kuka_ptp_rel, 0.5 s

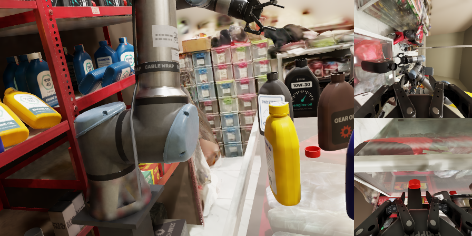R joints -76 -128 -103 -23 138 111, 614 -162 58, -1 76 -64, -100 -1 1, 65. L joints -89 -108 -87 -78 25 4, 614 30 350, 0 -91 -42, 0 -42 91, 73. Camera -555 -6 380, 89 35 -28, 32 -93 -16

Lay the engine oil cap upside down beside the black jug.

R: PTP_REL {A1 -0.78, A2 1.53, A3 0.15, A4 -2.52, A5 0.20, A6 -1.13}
R: GRIP(64.7)
L: GRIP(72.7)
